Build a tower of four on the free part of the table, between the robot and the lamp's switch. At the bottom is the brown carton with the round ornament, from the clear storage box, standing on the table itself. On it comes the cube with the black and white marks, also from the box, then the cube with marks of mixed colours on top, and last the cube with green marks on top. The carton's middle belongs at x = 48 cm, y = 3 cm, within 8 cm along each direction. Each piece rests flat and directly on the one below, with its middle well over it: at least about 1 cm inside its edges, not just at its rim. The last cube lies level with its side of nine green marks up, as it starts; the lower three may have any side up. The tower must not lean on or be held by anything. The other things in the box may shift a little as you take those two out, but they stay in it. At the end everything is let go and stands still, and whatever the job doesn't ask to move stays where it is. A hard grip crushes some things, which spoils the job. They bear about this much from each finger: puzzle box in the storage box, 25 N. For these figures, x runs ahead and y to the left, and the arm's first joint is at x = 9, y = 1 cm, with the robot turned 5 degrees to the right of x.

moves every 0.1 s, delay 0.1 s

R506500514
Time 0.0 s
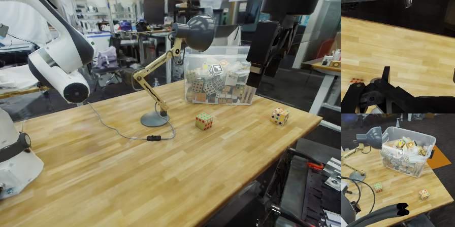C530 R542532329494600502430497429088e654444278

R512500528502501500500
R515500535
R514500531502500500500
R513500531
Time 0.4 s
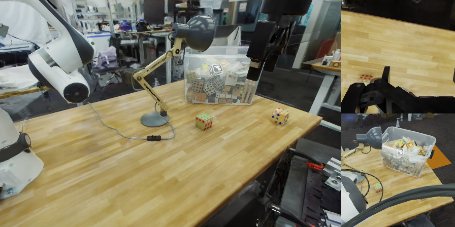C530 R547532341494600504429499429088e652444277

R513500532502501500500
R513501532
R513500532502500499500
R513500533502500499500
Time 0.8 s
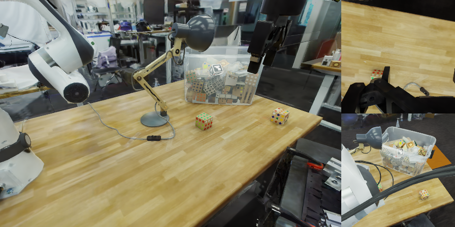C530 R553532354494600507429501430088e650442277

R513500533
R513500532502501500500
R514500532
R513500531502500499500
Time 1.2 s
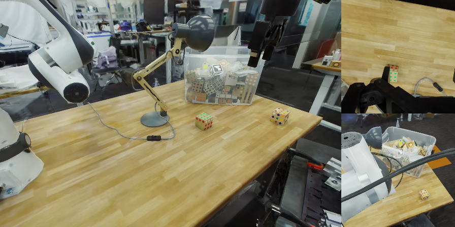C530 R559532368495599510428503431088e646440279

R513500533
R513500533502501500500
R513500533
R513500532502500500500
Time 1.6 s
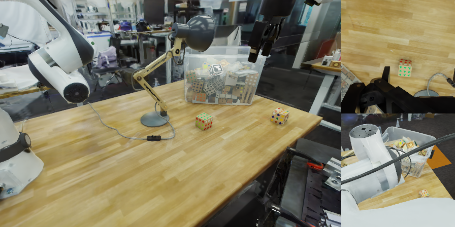C530 R564532381495599512427505431088e641437283

R513500532502500499500
R513500532
R513500532502501500500
R514500533
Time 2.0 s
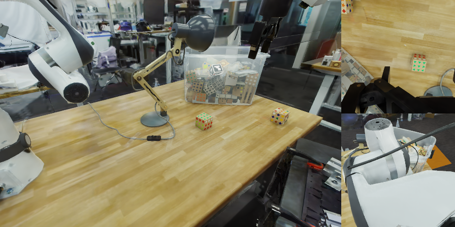C530 R569532395495599515427507432088e637435289

R514501532502501499500
R513500533
R512499532502500499500
R514500532
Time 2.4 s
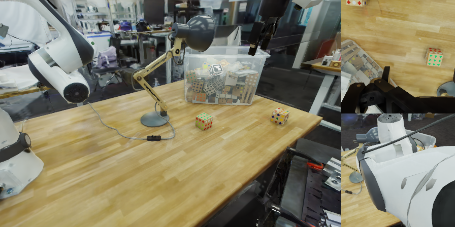C530 R575532408496598517426509433088e632433295

R514501532502501500500
R514500532
R513500533502500500500
R513500533502500500500
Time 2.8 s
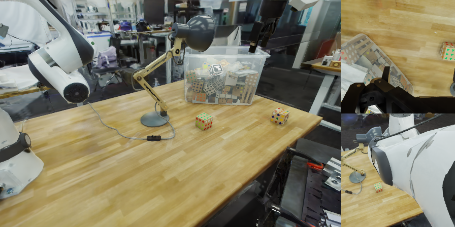C530 R581532421497598520426511434088e628432303

R512501531
R512501531501501500500
R512499533502501500500
R513500532
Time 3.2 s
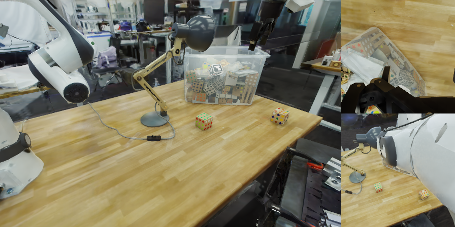C530 R586532435497597523425513435088e623432312

R513501532501501500500
R512500533502501500500
R512501533
R509503533502500500500
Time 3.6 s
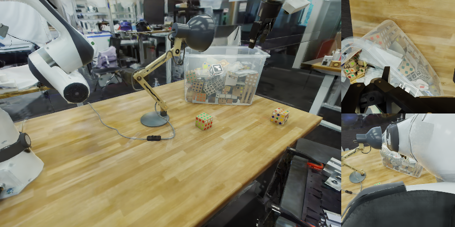C530 R592532448498597525425515436088e618433321

R506505535
R504506534502501500500
R500508534
R497509533502501500500
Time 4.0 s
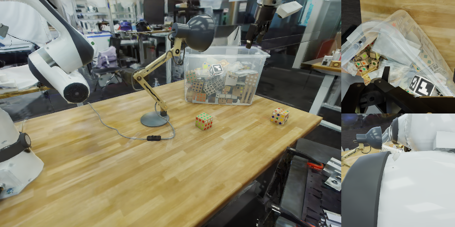C530 R594534462499596528424517437088e612437332

R495510532
R493512532502500500500
R491512532502500500500
R490513531
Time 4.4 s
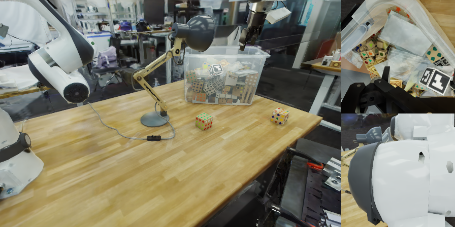C530 R591539475499595530424519438088e606442342

R490513531501501500500
R491512532502501500500
R490512531
R490514531502501500500
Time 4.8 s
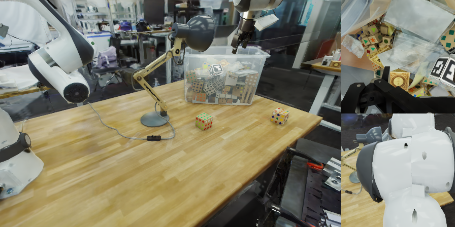C530 R587545487500595533423521439088e600450353

R491513532
R491512529501501500500
R494507518
R495505514501500501500
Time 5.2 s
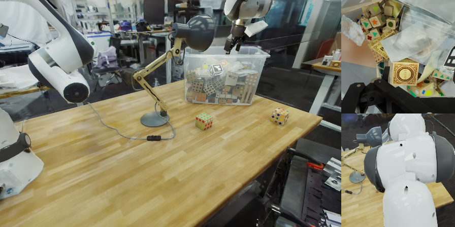C530 R583550498501594534423522441088e597459362

R495504513
R496506516501500500500
R496507513
R496503509
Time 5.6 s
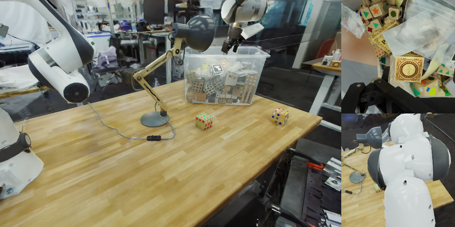C530 R581552504501593535423523441088e596464366

R498501507
R499503507
R498504507501501500500
R497503507
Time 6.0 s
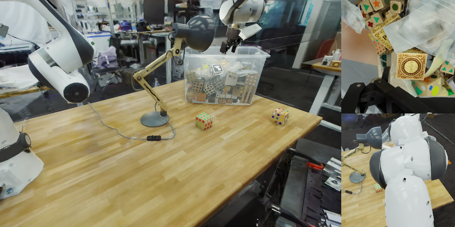C530 R581553506501593536422523441088e596467368

R498502507
R500501504
hold
hold
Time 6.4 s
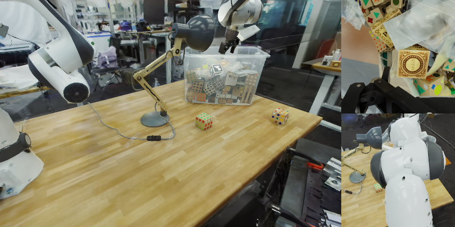C530 R580554508501593536422524442088e596469369

hold
R497510510500502500486
R495519519499503500486
R496518518499502500488
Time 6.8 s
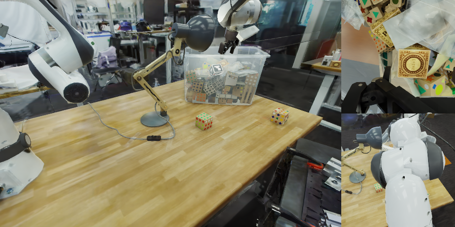C530 R579557511502593536421523443076e595472371

R499515513
R500511507
R499513507
R499515508
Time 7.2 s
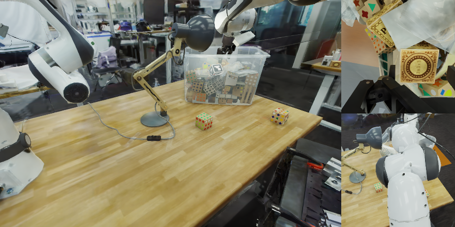C530 R579565515502594535421523444074e595481376

R500510506
R500509504
R500508504
R499505504
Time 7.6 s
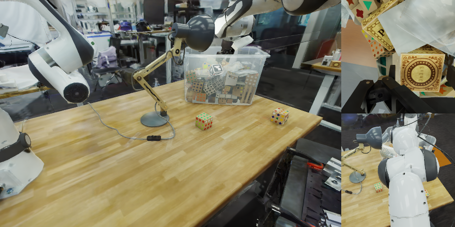C530 R579568517502594535421523444074e596485377

R500505503
R500506503
R500507503
R500506504
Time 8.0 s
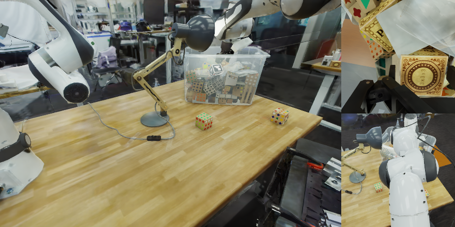C530 R579570517502594535421523444074e596487378

R499504502
R499502501
R500501500500501500484
R500500501500501500484
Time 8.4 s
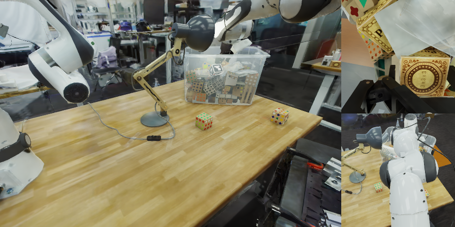C530 R579571518502594535420523444072e596488379

R500500501500500500487
hold
hold
hold
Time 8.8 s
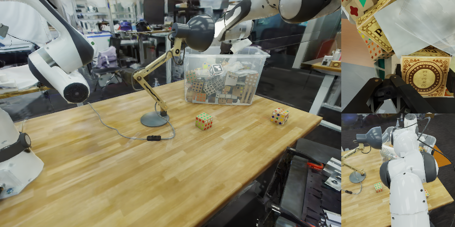C530 R579571518502594535420523444059e596488378

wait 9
R500489496
R500478491
R498469485
R497468483
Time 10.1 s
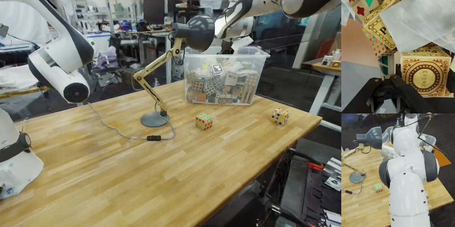C530 R579563516502593536420523444059e596482376

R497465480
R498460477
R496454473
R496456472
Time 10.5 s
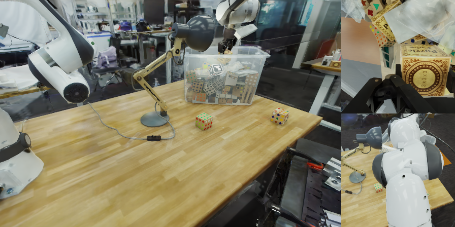C530 R578547508501593536420523444058e596469368

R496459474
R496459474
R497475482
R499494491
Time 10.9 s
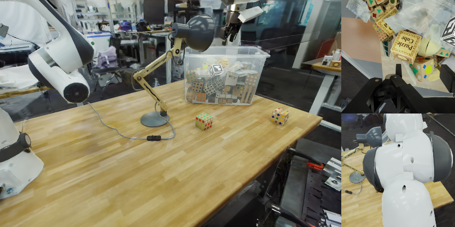C530 R576531500501593536420523444058e596459361

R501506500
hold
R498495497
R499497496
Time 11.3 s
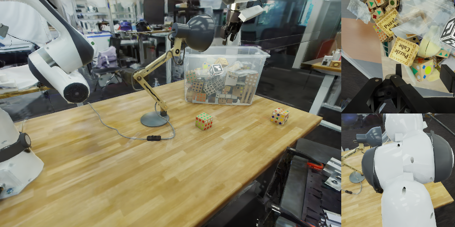C530 R577532500502593536420523444058e596458360

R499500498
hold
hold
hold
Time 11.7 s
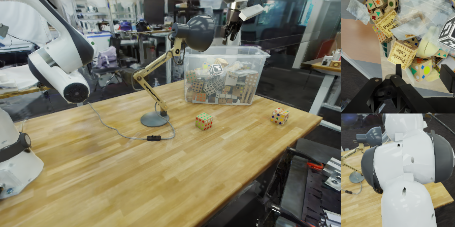C530 R576532500502594535420523444058e597457360

hold
R504509507500504507530
R507519515499507515530
R512526522499507519527
R509524522499507518519
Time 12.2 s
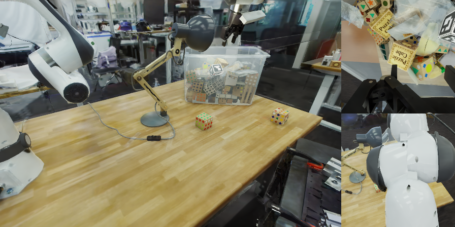C530 R580539504489593535413508452078e600460363

R501511511500503510510
R500509509500502509500
R501510510499505512500
R508515514499505512500
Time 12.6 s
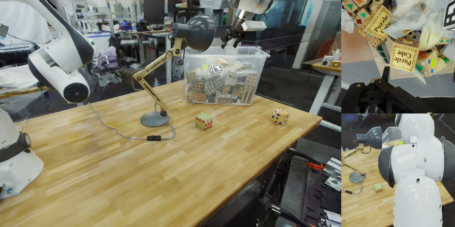C530 R581544509476591535409492458088e604465368

R504509509500502506500
R497504506501501505500
R498504505500502506500
R505508506500502506500
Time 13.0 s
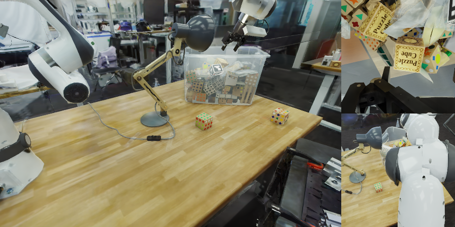C530 R582548512470588536409484462088e607468372

R504507506500501505500
R499503505500501505500
R500504505500502504500
R502506506500502504500
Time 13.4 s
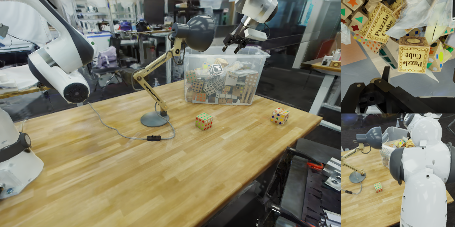C530 R584550514465587536409478465088e609471374

R501504505500501504500
R500501503
hold
hold
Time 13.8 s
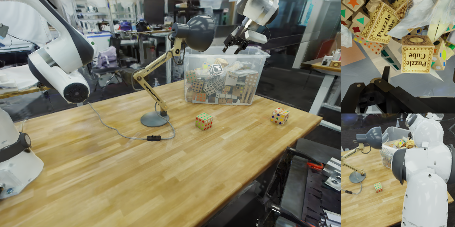C530 R584551515463585536409475466088e610472375

hold
hold
hold
R494512504501500501488
R489523509502500501488
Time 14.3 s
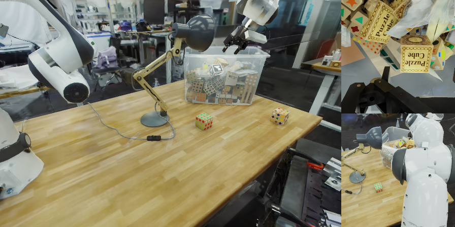C530 R583552515462585536410474465086e610473375

R491520509502501501490
R493515509
R493509507
R493514507
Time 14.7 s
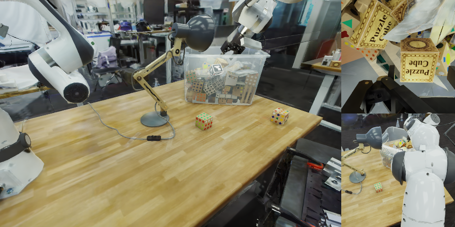C530 R580560518461584538410474465076e609479378

R494515507
R496508506
R496506505
R497507504
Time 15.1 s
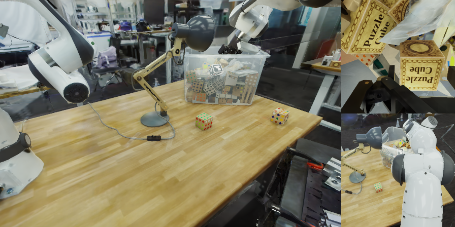C530 R578564520461584538410474465076e608484380

R497507504
R497505503
R497506503
R498505503
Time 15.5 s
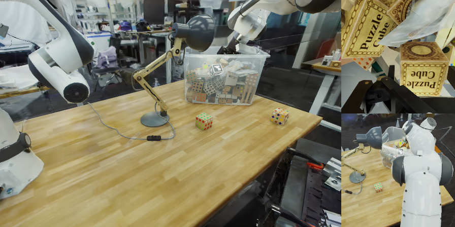C530 R577567521461584538410474465076e607487381

R499503503
hold
R500500500500500500482
R500501500500500500482
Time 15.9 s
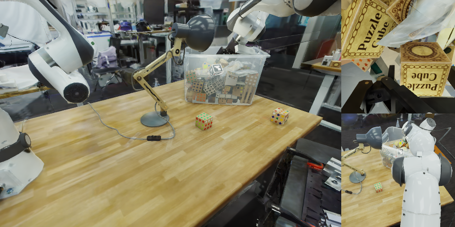C530 R576568522461584538410474465073e607488381

R500501500500500500485
R500500500500500500494
hold
hold
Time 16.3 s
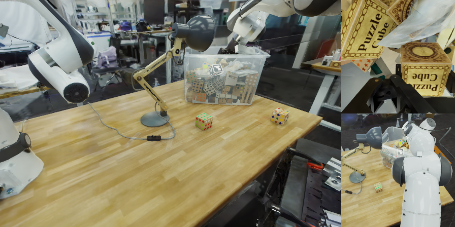C530 R576568522461584538410474465058e608487381

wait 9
R504490497
R508479494
R509471490
R507472488
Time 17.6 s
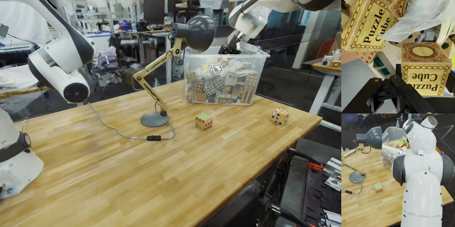C530 R579560520461584538410474466058e608482379

R502471482
R500465477
R497459472
R498461472
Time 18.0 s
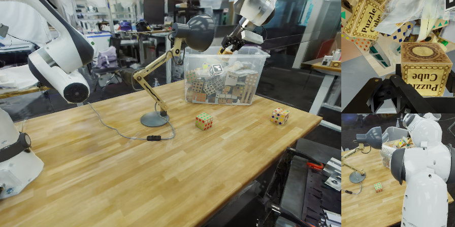C530 R578545512461584538410474465058e609468371

R498465473
R498464474
R499479484
R500496494
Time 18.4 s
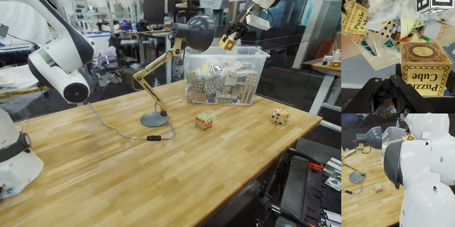C530 R577530503461584538410474465058e609457363

R502507502
R501502502
R500496499
R500499498
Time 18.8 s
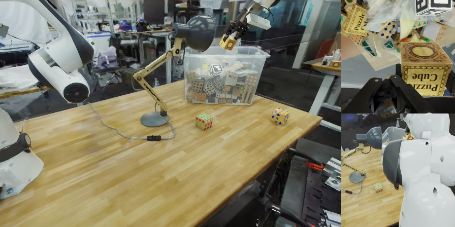C530 R577532503461584538410474465058e609456362

R500502500
hold
hold
hold
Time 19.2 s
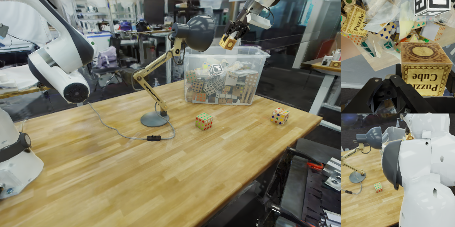C530 R577532503461584538410474465058e609455361

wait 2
R498496486500498499500
R496491471500496498500
R496487463500496497500
R497487464500497497500
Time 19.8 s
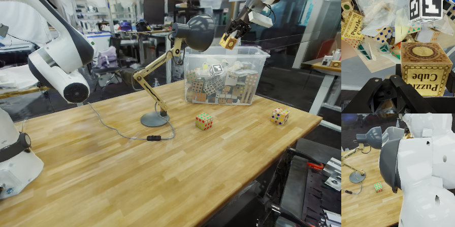C530 R576528492461585536411476461058e610449354

R498492467499497497500
R497492467499497497500
R497490466499497497500
R497490464499496497500
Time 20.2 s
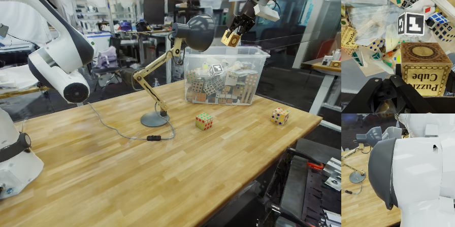C530 R574524481462586533412478457058e611442344

R497491466500496497500
R496496466500496497500
R494501465499496497500
R494503466499496497500
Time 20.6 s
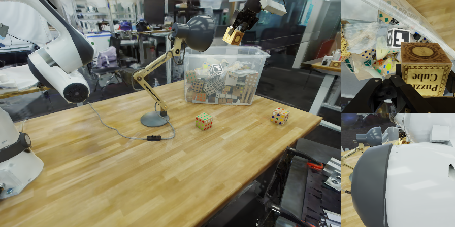C530 R572523466463588530415481452058e613437333

R493506468500497497500
R493512467500497496500
R492515469500496496500
R492516471500496497500
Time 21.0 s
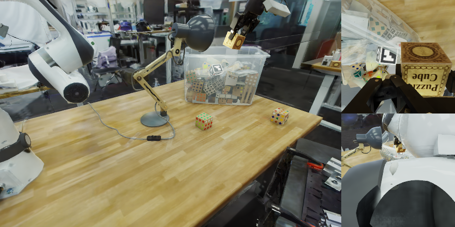C530 R568527453466590527417484447058e614434324

R492517472500497498500
R492519472500497497500
R490518472500496497500
R491517472500496497500
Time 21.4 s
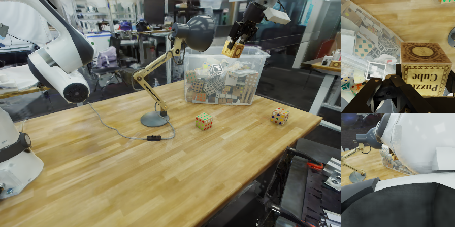C530 R564534441467591524420486442058e615433319

R492517472500497497500
R492518472500497497500
R492518472500496497500
R492518473500496497500
